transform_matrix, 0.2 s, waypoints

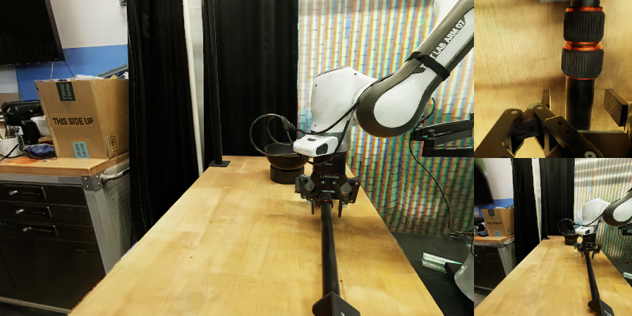R 350 -57 32, -1 0 -100, -100 2 1, 57. Camera 403 530 360, 28 -91 -30, -96 -28 -4
matrix: -0.021 -1.000 -0.008 0.350 -1.000 0.021 -0.003 -0.057 0.003 0.008 -1.000 0.032; gripper: 0.057

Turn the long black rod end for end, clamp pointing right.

matrix: -0.012 -1.000 -0.001 0.349 -1.000 0.012 0.001 -0.058 -0.001 0.001 -1.000 0.030; gripper: 0.016
